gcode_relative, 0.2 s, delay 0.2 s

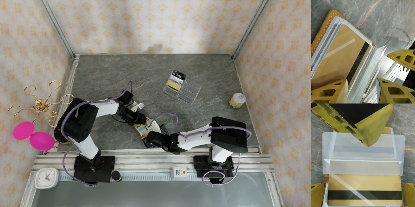R 156 18 28, 59 42 -69, 61 -79 3, 84. L 201 56 37, -19 -71 -68, -14 -66 74, 27. Camera -189 15 960, 49 -2 -87, -1 -100 2

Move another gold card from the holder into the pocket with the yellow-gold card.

T1 G91 G1 X-2.9 Y-2.9 Z0.1 A-0.4 B0.3 C-0.3 S72.8
T2 G91 G1 X0.1 Y-0.5 Z0.1 A0.1 B0.2 C0.0 S27.9
